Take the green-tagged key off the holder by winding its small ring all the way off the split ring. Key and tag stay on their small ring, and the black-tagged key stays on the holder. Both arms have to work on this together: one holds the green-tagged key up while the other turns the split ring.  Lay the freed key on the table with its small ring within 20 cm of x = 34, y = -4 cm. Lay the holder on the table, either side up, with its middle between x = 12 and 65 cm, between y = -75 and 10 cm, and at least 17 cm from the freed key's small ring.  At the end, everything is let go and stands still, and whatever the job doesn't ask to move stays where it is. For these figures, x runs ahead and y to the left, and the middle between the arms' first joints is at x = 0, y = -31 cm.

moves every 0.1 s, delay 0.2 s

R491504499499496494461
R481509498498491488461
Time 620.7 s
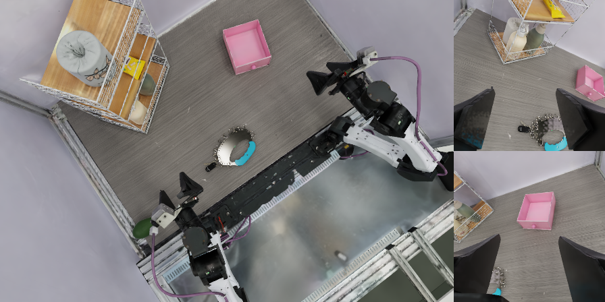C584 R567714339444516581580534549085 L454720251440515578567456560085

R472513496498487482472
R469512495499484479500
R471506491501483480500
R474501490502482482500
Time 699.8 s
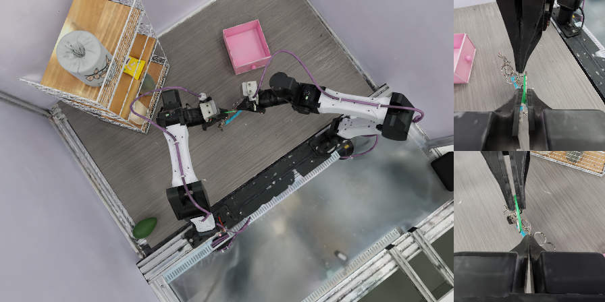C584 R505751316410542491490499599002 L498746311593524527529497404004

R508512493502496471498 L503504501
R509512492502496470498 L502504501
R511512492501496477498 L502502502
R513512491500496484498 L502500503
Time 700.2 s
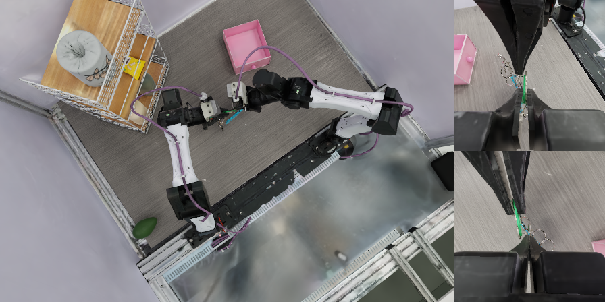C584 R504751316421561493490499599002 L499746312593524527529498404004

R513511491499496491498 L503498503
R512510491498496493498 L503496504
R509508491498496494498 L501496503
R508507491498496495498 L500495503
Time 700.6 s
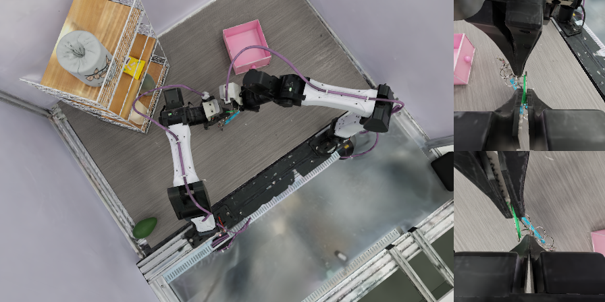C584 R504752316431572495490498599002 L500747312593526526528497404004

R507506491498496496498 L499495503
R505505491497497497498 L498495503
R503504492497497497498 L498494504503500499497
R502504494498498498498 L498494504503500499497
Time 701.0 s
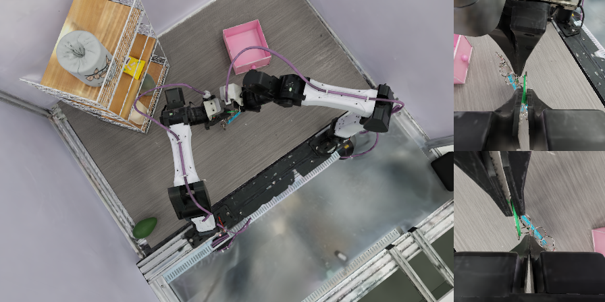C584 R506753316433574494489497599002 L500747312593527526528494404004

R501502495 L498494504503500499497
R500503496 L498494503503500499497
R500503497 L499494502503500499497
R500502498 L499496501
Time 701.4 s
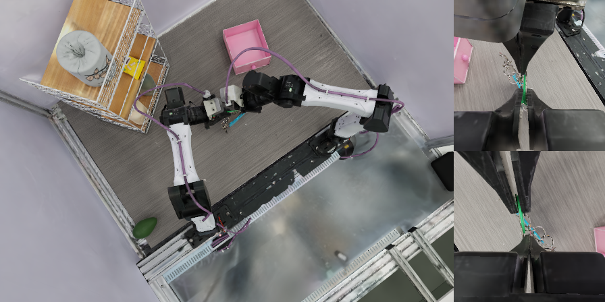C584 R507753315434575493488498599002 L500747313593527526528495404004

R500502499 L499496501
R500502499 L499496501
L500496501
L501497500
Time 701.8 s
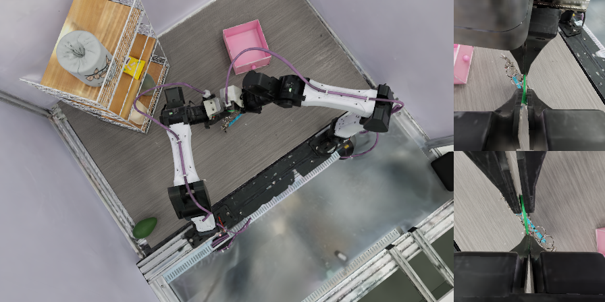C584 R507753314435575492487499599002 L500747313593527526528495404004

L501497500
L501497500
L501498500
L501498500
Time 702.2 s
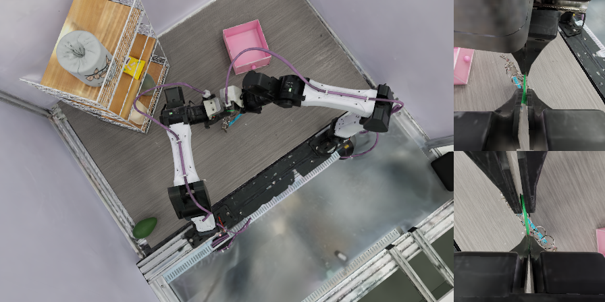C584 R507753314435575492487499599002 L500746313593527526528496404004

L501498500
L501498500
hold
hold
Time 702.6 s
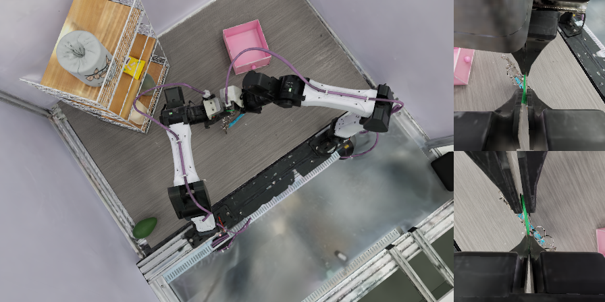C584 R507753314435575492487499599002 L500746313593526526528496404004

hold
hold
hold
hold
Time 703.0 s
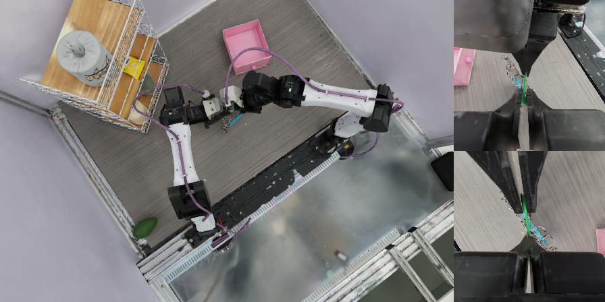C584 R507753314435575492487499599002 L500746313593525526528496404003

hold
hold
hold
hold
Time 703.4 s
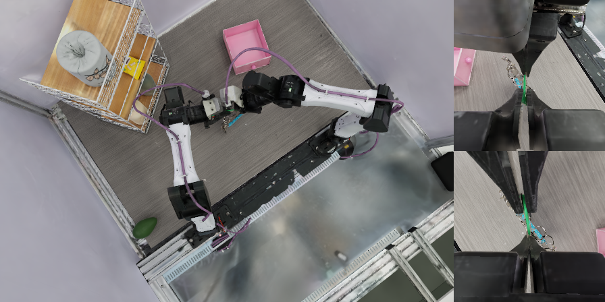C584 R507753314435575492487499599002 L500746313593525526528497404003

hold
hold
hold
hold
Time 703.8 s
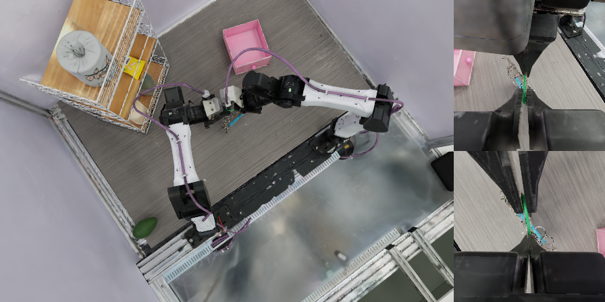C584 R507753314435575492487499599002 L500746313593525527528497404003

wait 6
R500501500 L499498499
R500502500499500499498 L499496500
R500502500499500499522 L499496499
R500501500499500499522 L500495499
R501500500498500507519 L500495500
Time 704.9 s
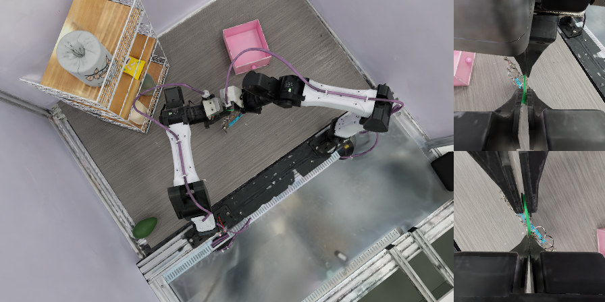C584 R507754314435575492487499599003 L500746313593525527528496404004

R504500501497501514500 L500495501
R506500501497501519500 L500496501
R504491503497502525500 L500496501
R496481505498502529500 L501497501
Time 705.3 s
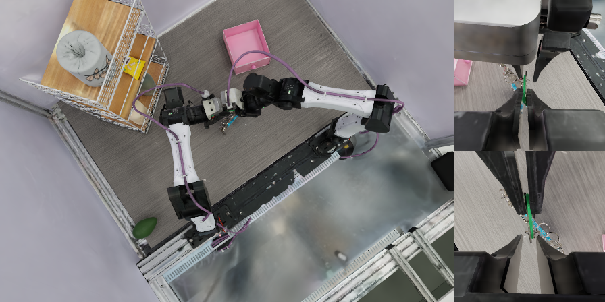C584 R506756313433573489485501599023 L500746313593525526528496404003

R493481505497502531500 L501498502
R493483505497501530500 L501499501
R493484505497501530500 L502499501
R493482505497501531500 L502500501
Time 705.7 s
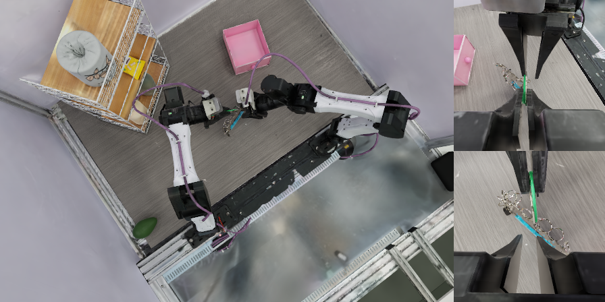C584 R510759313417555487486502599023 L500745313593525526528496404003

R493479504498501532500 L502500501
R493477505498502532500 L502500501
R493475505498502533500
R493474506498502533500
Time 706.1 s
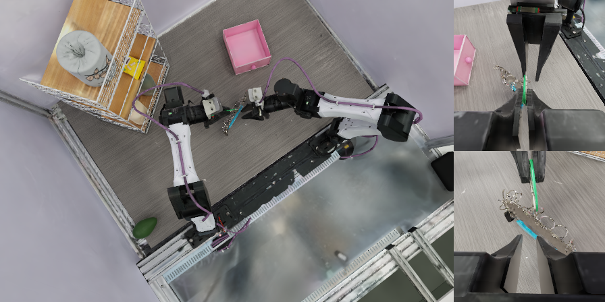C584 R510761312407534486486503599023 L500745313593525527529496404003

R494477506498502533500
R495478506499502525500 L502500499
R496474506501502519500 L502500498
R497469507502502514500 L501501498
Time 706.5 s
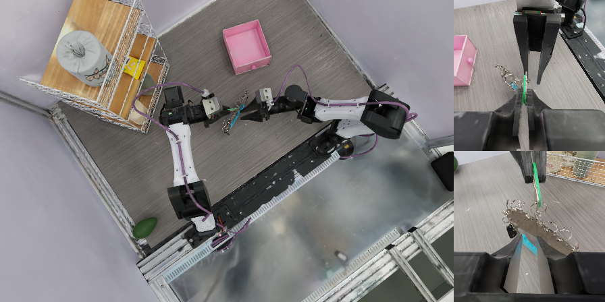C584 R509762312402510485485504599023 L500745314593525527529497404003

R498476508502503510500 L500501498
R500487508500503505500
R500492508500503503500
R500495507499503501500
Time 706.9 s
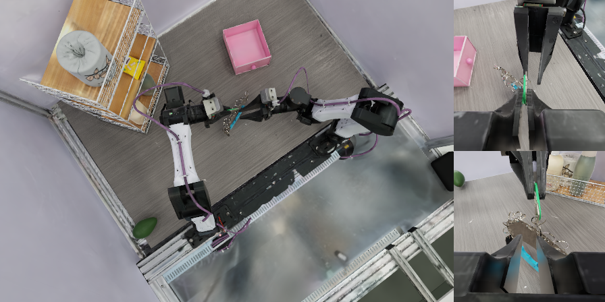C584 R508756312401498484484501599023 L500745314593525527528497404003

R500498505
R500499503
R500499502
R500499502
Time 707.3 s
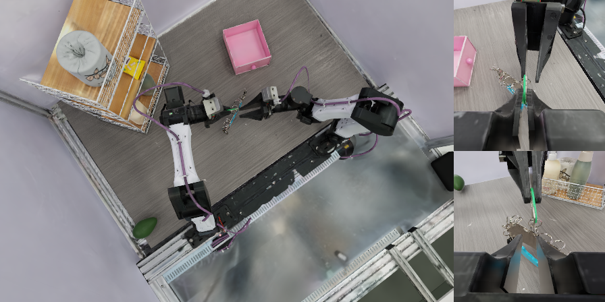C584 R509755313401496485485501599023 L500745313593525527528497404003

R500500502
R499502502
R499504501
R499503501
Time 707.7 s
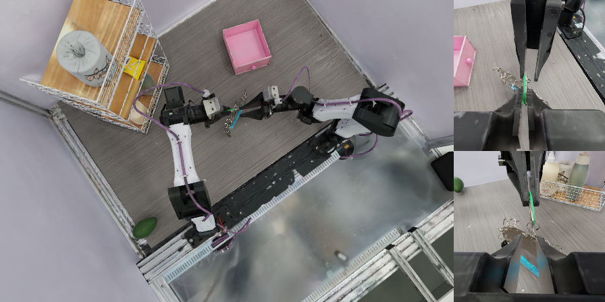C584 R509754313401495486486500599023 L500745313593525527528496404003

R499502500
hold
hold
hold
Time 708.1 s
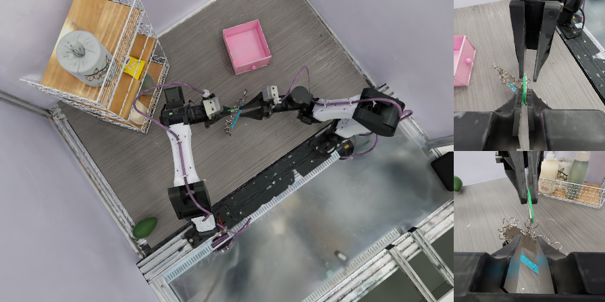C584 R509755314401496487487501599023 L500745313593525527528496404003

hold
hold
hold
hold
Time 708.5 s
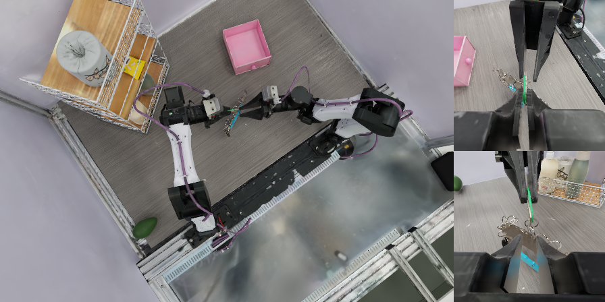C584 R509755314401497487487501599023 L500745313593525527528496404003

hold
hold
hold
hold
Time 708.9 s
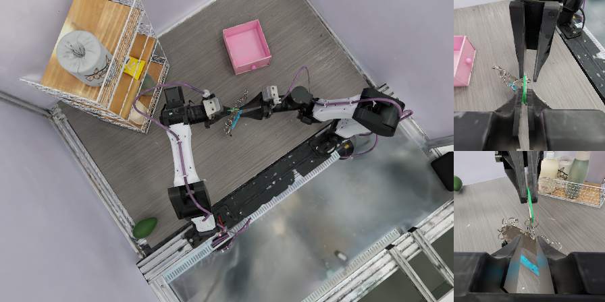C584 R509755314401497487487501599023 L500745313593525527528496404003

hold
hold
hold
hold
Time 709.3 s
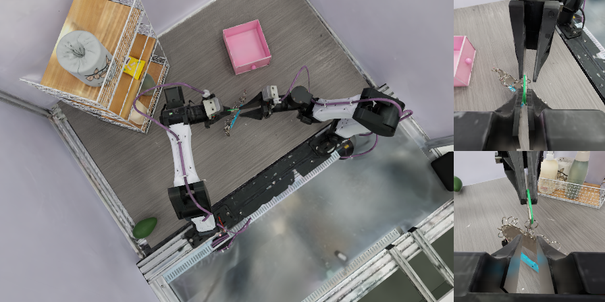C584 R509755314401496487487501599023 L500745313593525527528496404003

hold
hold
hold
hold
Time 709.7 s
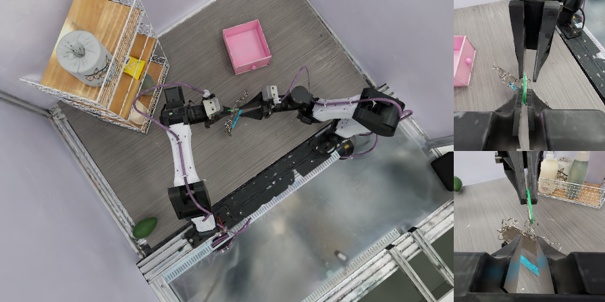C584 R508755314401496487487501599023 L500745313593525527528496404003

hold
hold
hold
hold
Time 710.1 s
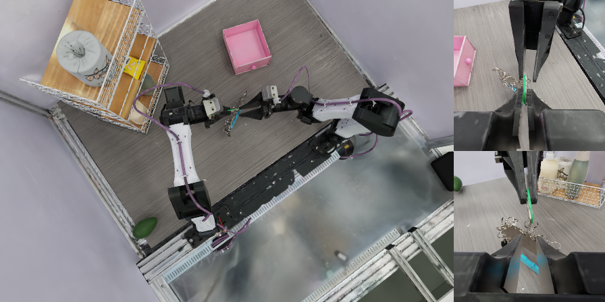C584 R508755314401497487487501599023 L500745313593525527528496404003

hold
hold
hold
hold
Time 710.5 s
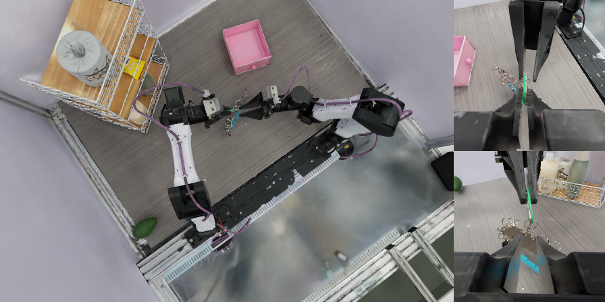C584 R508755314401497487487501599023 L500745313593525527528496404003

hold
hold
hold
hold
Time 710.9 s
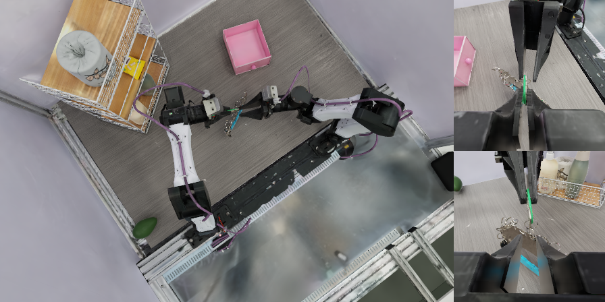C584 R508755314401497487487501599023 L500745313593525527528496404003

hold
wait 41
R499500502501494500500
R498500504501489500500
R497500503501485501495
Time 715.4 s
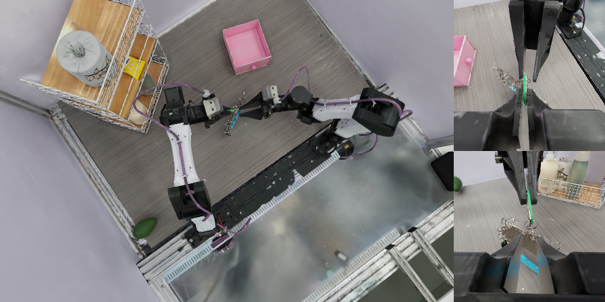C584 R508755314401496487487501599023 L500745313593525527528496404003

R497499498501482501495
R499498492501485501478
R501497490500489501481
R503498492499494500489
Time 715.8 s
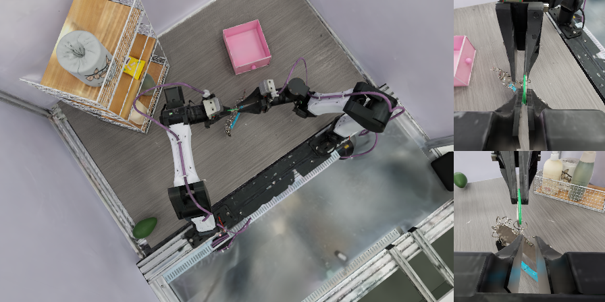C584 R507755317403496476476500597015 L500745313593525527528496404003

R502499496499497500500
R502499498
R501499499
hold
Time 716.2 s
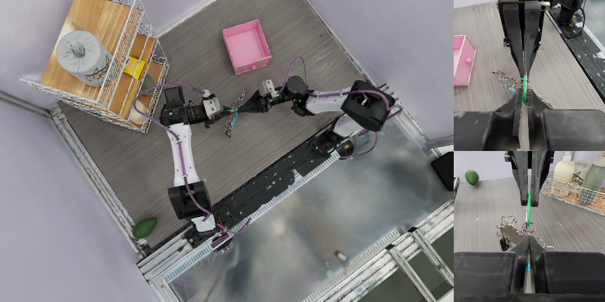C584 R507755315405496470470500595003 L500745313593525527528496404003

hold
hold
hold
hold
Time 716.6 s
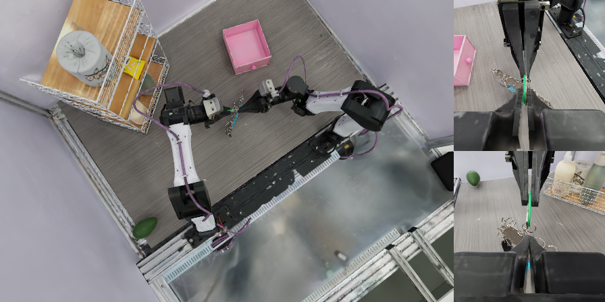C584 R507755315405496469469501595003 L500745313593525527528496404003

hold
hold
hold
hold
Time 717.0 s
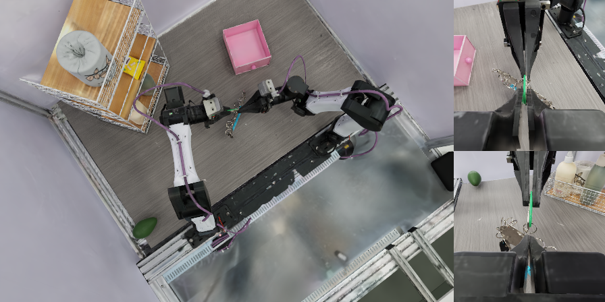C584 R507755314405496469469500595003 L500745313593525527528496404003

hold
hold
hold
hold
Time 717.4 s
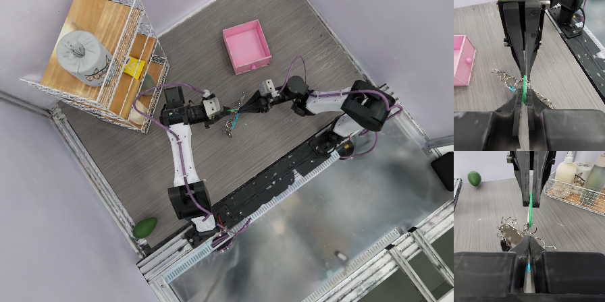C584 R507755314405496469469500595003 L500745313593525527528496404003

hold
hold
hold
hold
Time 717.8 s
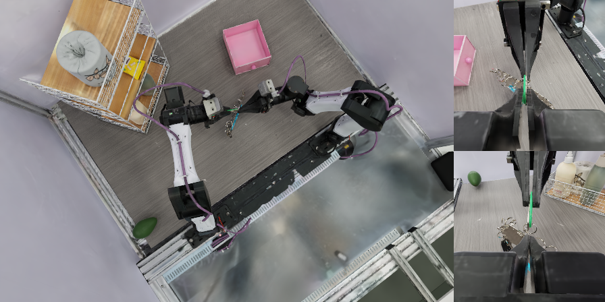C584 R507755314405496469469500595003 L500745313593525527528496404003

hold
hold
hold
hold
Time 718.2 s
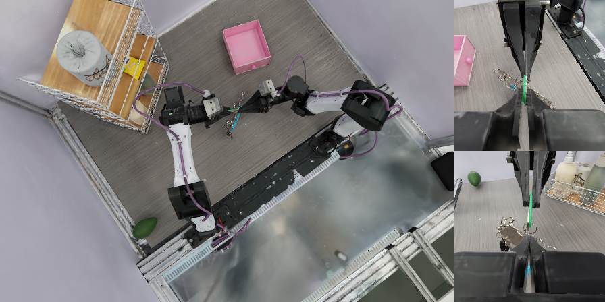C584 R507755314405496469469500595003 L500745313593525527528496404003

hold
hold
hold
hold
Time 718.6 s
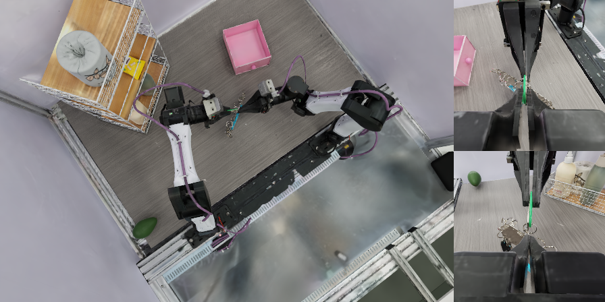C584 R507755314405496469469500595003 L500745313593525527528496404003

hold
hold
hold
hold
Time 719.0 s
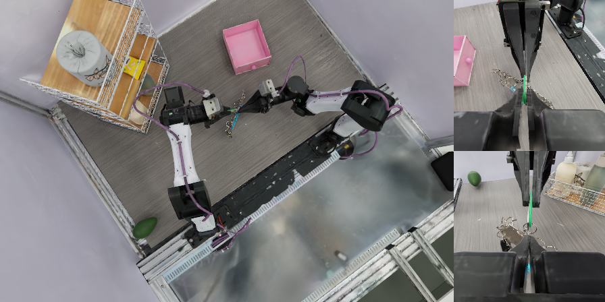C584 R507755314405496469469500595003 L500745313593525527528496404003

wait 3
L499501499500501499498
L498503497
R500500500501503493498 L497504496
R500500500503506486498 L497505496
R500499500505508480498 L497505497
R499499499506508477498 L496505498
R498503500505508474498 L497505499
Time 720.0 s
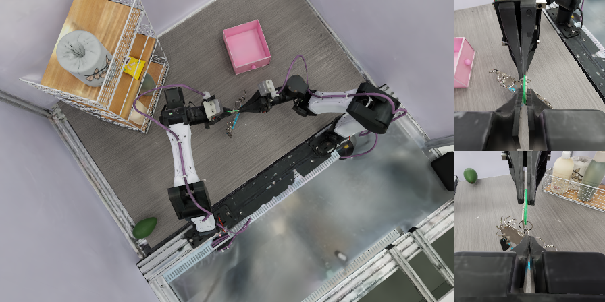C584 R508754315404501472472500596003 L501745312593525526527498404003

R499507500505508472498 L498506500
R501507499504509472498 L498506500
R504507498504509471498 L498506500
R507506498504509472498 L498506500
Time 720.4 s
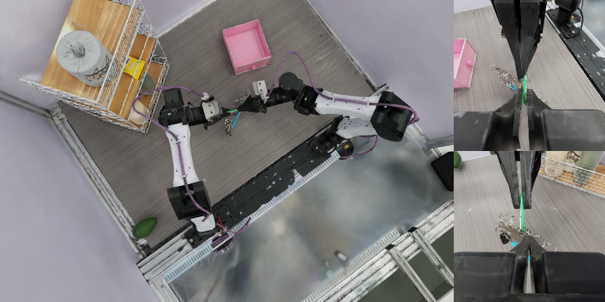C584 R506753315404519479479500598003 L500745312594524526527499404003

R508503500504509472498 L499505501
R507503500503509472498 L499504501
R507506499502508471498 L499502501
R507507498501508471498 L499501501
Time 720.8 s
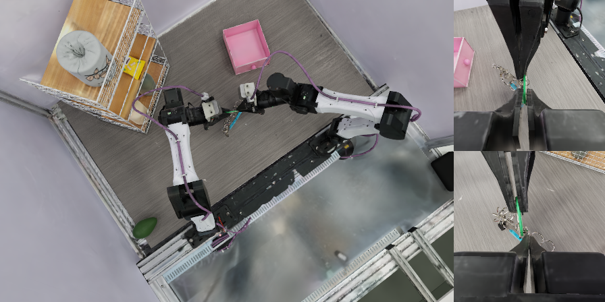C584 R505753315411544490489500599003 L500746312594524525527497404003

R509505497501509472498
R510503497500506479498 L500499502
R510502497499505486498 L502497502
R510502496499502492498 L503495502
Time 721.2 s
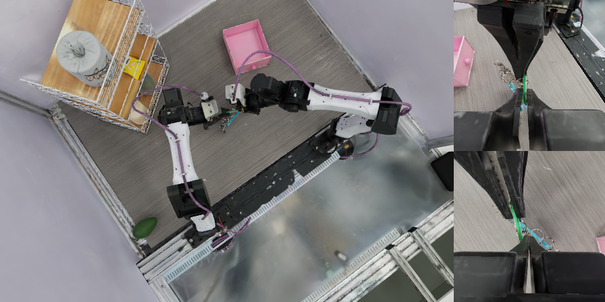C584 R504754315424565497496499600003 L500746312594524526527497404003

R508500495498501495498 L503494502
R506499496499501496498 L502494502
R505499495499501496498 L502494501
R505500495499500496498 L502495500
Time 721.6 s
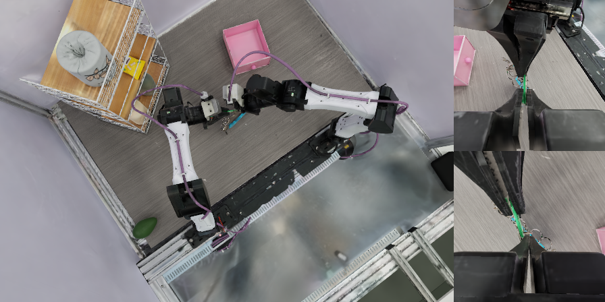C584 R505755316428569500498499600003 L499746312593524526527497404003

R504501495498499497498 L502496500
R502501497 L502497500
L502497500
L502497500
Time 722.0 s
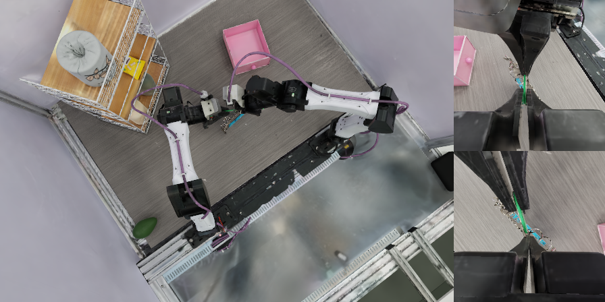C584 R506754315430572500499499600003 L499745313593524526528497404003

L502497500
L502497500
L502497500
L502497500
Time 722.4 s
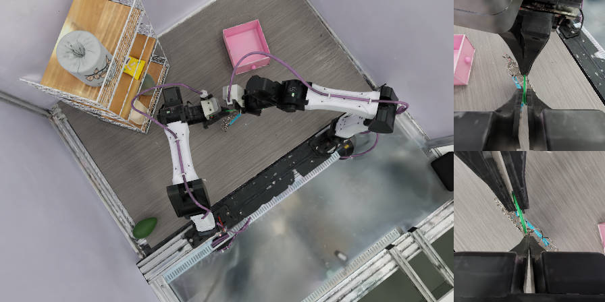C584 R506754315430572500499499600003 L499745313593524526528495404003

L501497500
L501497500
L500497500
L500497500
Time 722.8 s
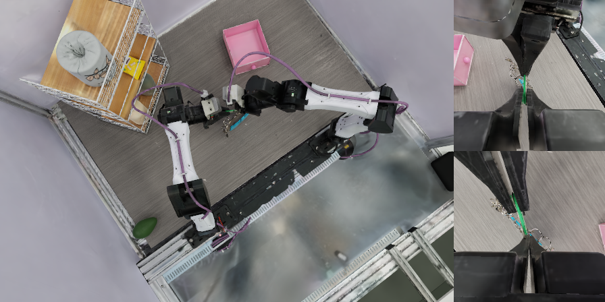C584 R506754315431572499499500600003 L500745313594524526528495404003

L500497500
L500497500
L500497500
L500498500
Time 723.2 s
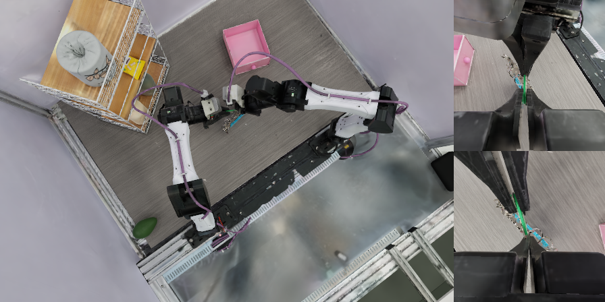C584 R506754314431572499499500600003 L500745313594524526528495404003

L500498500
L500498500
L500498500
L500498500
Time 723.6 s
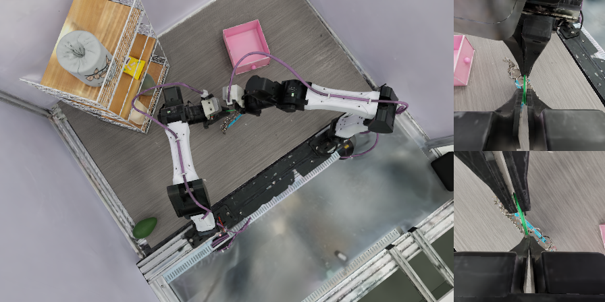C584 R506754314431572499499500600003 L500745313594524526528495404003

L500498500
hold
hold
hold
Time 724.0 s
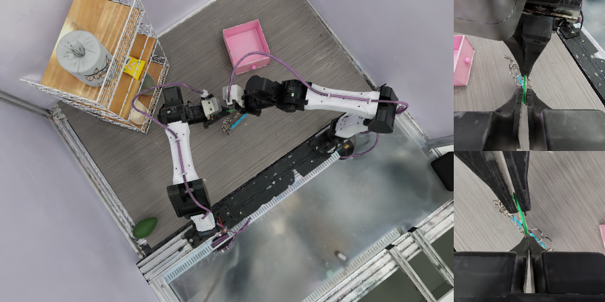C584 R506754314431572499499500600003 L500745313594524526528495404003

hold
hold
hold
hold
